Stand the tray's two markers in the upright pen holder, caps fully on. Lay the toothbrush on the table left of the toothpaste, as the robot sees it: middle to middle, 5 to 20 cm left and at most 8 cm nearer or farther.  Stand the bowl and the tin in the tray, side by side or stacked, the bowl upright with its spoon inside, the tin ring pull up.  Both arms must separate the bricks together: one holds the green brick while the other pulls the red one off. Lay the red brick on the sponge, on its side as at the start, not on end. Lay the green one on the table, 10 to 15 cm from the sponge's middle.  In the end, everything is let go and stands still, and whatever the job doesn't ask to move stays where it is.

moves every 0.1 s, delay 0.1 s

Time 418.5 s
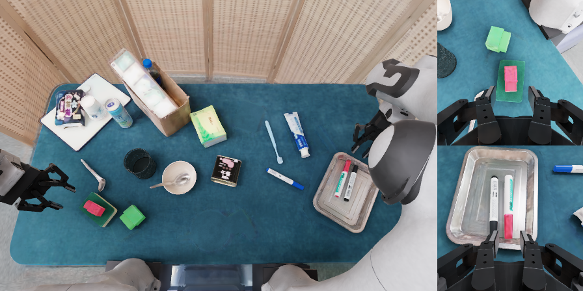C569 R629692319477585453411501546030e584571269 L394676276541588477452500412046e425545216

R498500498
R498500498
hold
hold
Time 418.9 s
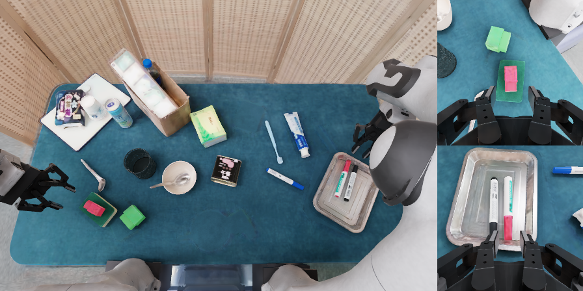C569 R629692319476585454411501546030e583571268 L394676276541588477452500412046e425545216

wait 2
R501501502
R501501501
R501501501
R502501501
R499509497
R497516492
R493528486
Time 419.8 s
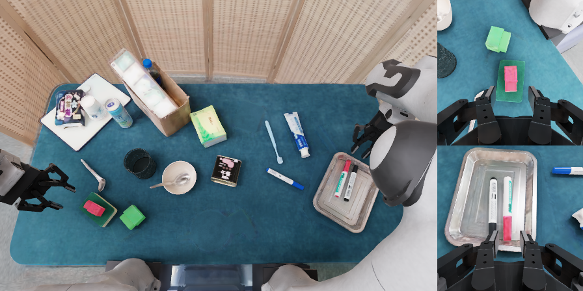C569 R628692319477586454411500546030e583571268 L394676276541588477452500412046e425545216

R490537480500500501500
R489537480
R491534483
R494527488
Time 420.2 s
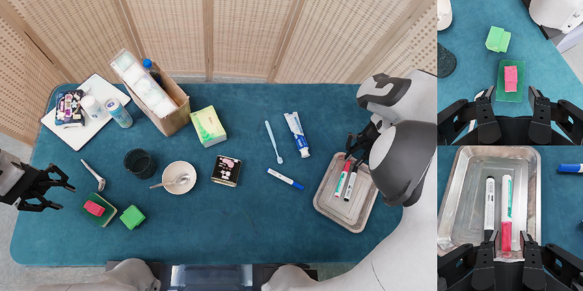C569 R626700314477586454411500546030e583571268 L394676276541588477452500412046e425545216

R498522493
R500517496
R501515498
R502513500
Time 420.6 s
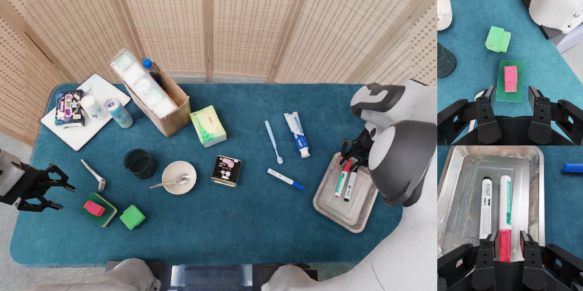C569 R623705310476586454411500546030e583571268 L394676276541588477452500412046e425545216

R502511501
R503510502
R503510502
R503510502
R503510502
R503509502
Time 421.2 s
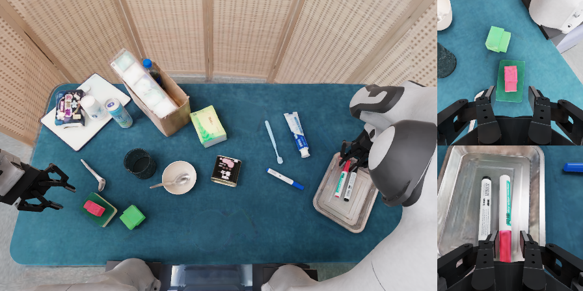C569 R623706310476586454411500546030e583571269 L394676276541588477452500412046e425545216

R504507502
R504503503
R504500504
R503498504
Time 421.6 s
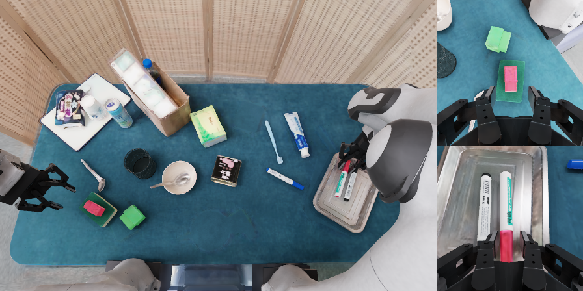C569 R623709309476585454411500546030e584572270 L394676276541588477452500412046e425545216

R501497503
R500497501
R499498499
R498499498
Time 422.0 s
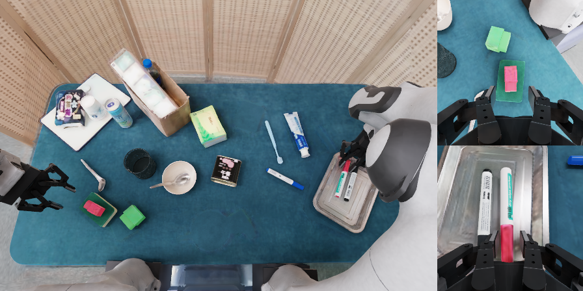C569 R624708311476586455411500546030e584573270 L394676276541588477452500412046e425545216

R499499497
R499499498
hold
hold
